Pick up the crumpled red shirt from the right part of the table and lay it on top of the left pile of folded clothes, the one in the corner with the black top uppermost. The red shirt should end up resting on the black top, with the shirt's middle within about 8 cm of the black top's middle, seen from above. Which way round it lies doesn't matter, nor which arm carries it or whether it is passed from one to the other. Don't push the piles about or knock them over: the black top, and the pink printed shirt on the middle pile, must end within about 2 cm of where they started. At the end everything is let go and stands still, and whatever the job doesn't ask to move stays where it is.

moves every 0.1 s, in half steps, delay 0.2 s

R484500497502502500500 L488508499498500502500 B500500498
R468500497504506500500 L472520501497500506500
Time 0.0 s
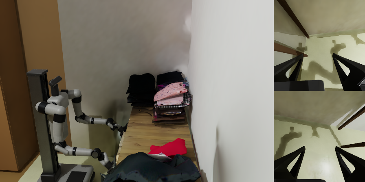C520 R471808622573566481495478403089e355754642 L486802761577564506491520402089e368753763

R437502494508508501500 L454532500495498510500
R416506485508512503500 L434550504495498514500
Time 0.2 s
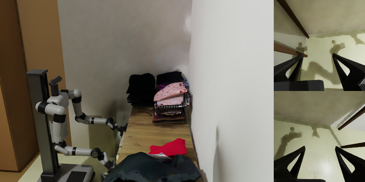C520 R470806623574565482494480402089e352754643 L486801760577564505491518402089e367753763

R394506481510516503500 L418560503494498519500
R380506487512518503500 L408562506494498521500
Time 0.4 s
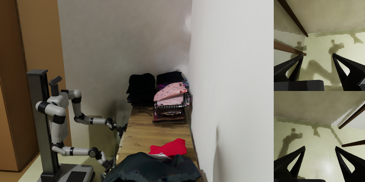C520 R463805622573566482491483402089e346756643 L480806760574567504490516402089e363755763

R374504481512516505500e397518541 L404564507492498521500e437520494
R376502481512516505500e402512545 L402566505492498521500e437518492
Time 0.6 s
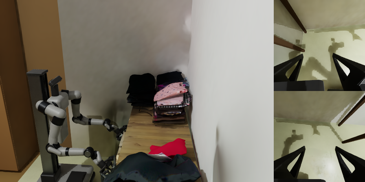C520 R452804621572566481485488402089e336758645 L472811760569572503490513401089e358756763

R387488472514514501500 L402566503494496521500
R395480467514512501500 L403562497492498521500
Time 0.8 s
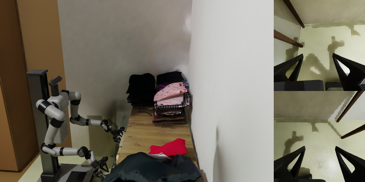C520 R440803617570568478479490403089e326759649 L462817761564577502490510401089e352758763

R405468446508512499500 L404560503492498521500
R419462443508508499500 L402558507496498520500
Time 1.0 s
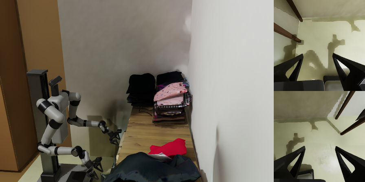C520 R430800613570568478475494403089e319759651 L453823760558581499490506401089e346759763

R432454432506506499500 L402558503496500520500
R443446429504506498500 L400556501496500520500
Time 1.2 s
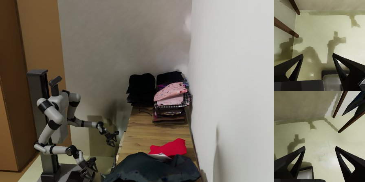C520 R422796607569568478472497404089e313758652 L444828760553585499491504401089e341759763

R457440426 L398554507496498520500
R463440423500502496500e489484463 L398552505496498520500
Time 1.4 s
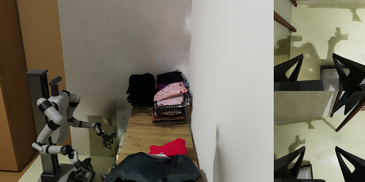C520 R416790599570568476469499405089e311757651 L435833760547588498491502400089e336759763

R469436418e492482457 L398552505498500520500
R470438416500500496500 L398550505500500520500
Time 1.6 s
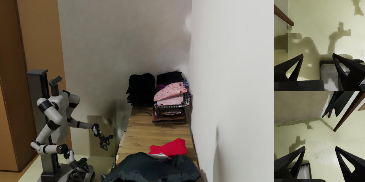C520 R412783591570567476468499405089e310756648 L426838761541591497491500400089e332759763

R472438414 L398546507500500522500
R472436416500502496500 L396546507502500520500
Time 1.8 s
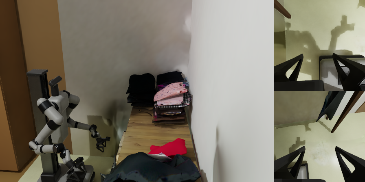C520 R409777582571566475468499405089e309754644 L416843761535594497491500400089e327759763

R472434414 L398544509502500520500
R470436416500502496500 L396546507502500520500
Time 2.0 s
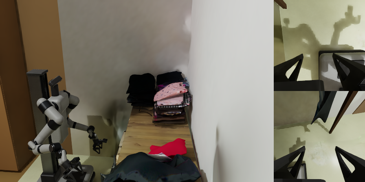C520 R406770573572565475468499405089e310752639 L407848761528596497491500400089e323758764

R472434414499502494500 L398546509502500520500
R472432414 L392548510502500522500
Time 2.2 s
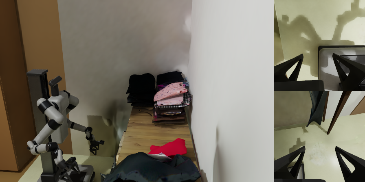C520 R402764564572564474467499406089e310749634 L398851761522597497491499400089e320757764

R477438424498500496500 L403542511502500518500
R482444435 L417536510503500516500
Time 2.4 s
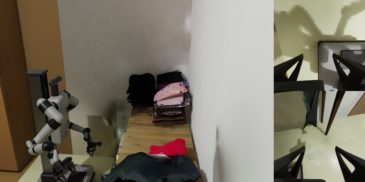C520 R399758555573564473466500406089e311746629 L388856762515599497492499400089e317756764

R486460455500500496500 L438528508503500512500
R488466461 L454522504501500508500
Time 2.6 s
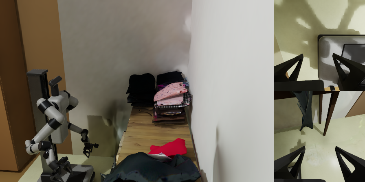C520 R397753549573563473466500406089e312743625 L380859762510599498492499400089e315756763

R496482480 L476512504e497496512
R497490492 L486506503e499496512
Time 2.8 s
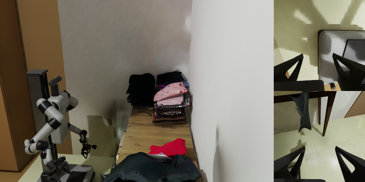C520 R396750545573562473466500406089e312741623 L376861763507600498492499400089e314755764

R498494498 L492504503
R498494498 L494504501
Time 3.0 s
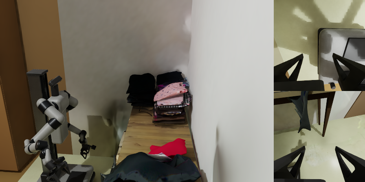C520 R396749544573562473466500406089e312740622 L374862763506600498492499400089e314755764

R498494498 L494504501
R498494498 L494504501
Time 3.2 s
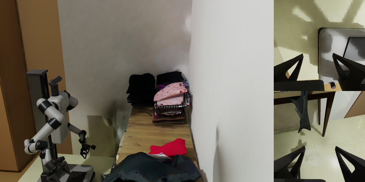C520 R396749544574562473466500406089e312740622 L375862763507600498492499400089e314755765

L496502500
hold
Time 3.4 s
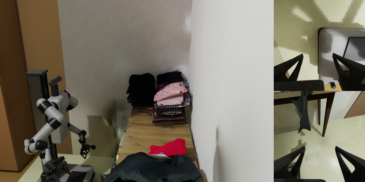C520 R396749544574562473466500406089e312740622 L374862763506600499492499400089e314755765

hold
R500486500e500488502 L500486500e500486500
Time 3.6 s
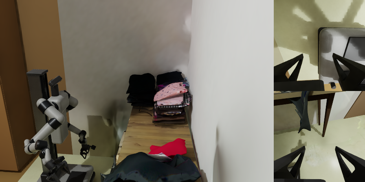C520 R396748544574562473466500406089e312740622 L374862763506600499492499400089e314755765

R500472500e500474502 L500472500e500472500
R500460498e500462500 L500462500e500462500
R500456498e500458500 L500458500e500456500
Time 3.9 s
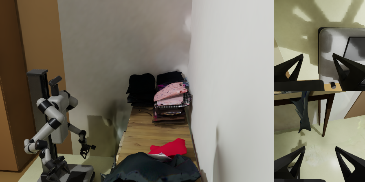C520 R396747544574562473466500406089e312738622 L374860763506600499492499400089e314753765

R502456500e500456500 L500456500e500456500
R502454500e500456500 L500454500e500456500
